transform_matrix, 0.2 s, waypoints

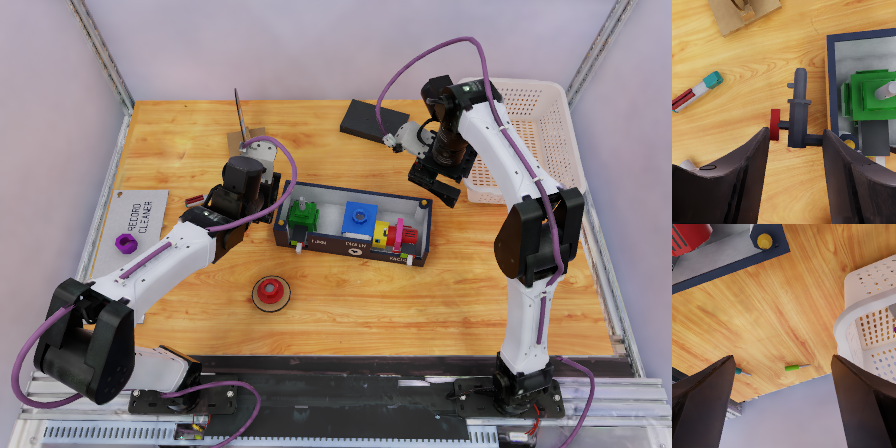R 380 -215 168, 7 -1 -100, 89 -45 7, 73. L 361 181 152, 81 -10 -58, -20 -97 -12, 40. Camera -171 17 974, 50 1 -87, 1 -100 0
right matrix: 0.451 0.890 0.075 0.380 0.892 -0.451 -0.007 -0.215 0.028 0.070 -0.997 0.168; gripper: 0.073
left matrix: 0.556 -0.205 0.805 0.361 -0.214 -0.972 -0.099 0.181 0.803 -0.117 -0.584 0.152; gripper: 0.040

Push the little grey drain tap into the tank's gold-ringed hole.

right matrix: 0.483 0.869 0.112 0.383 0.875 -0.485 -0.008 -0.230 0.047 0.102 -0.994 0.186
left matrix: 0.566 -0.090 0.819 0.319 -0.247 -0.967 0.065 0.148 0.786 -0.239 -0.570 0.176; gripper: 0.000
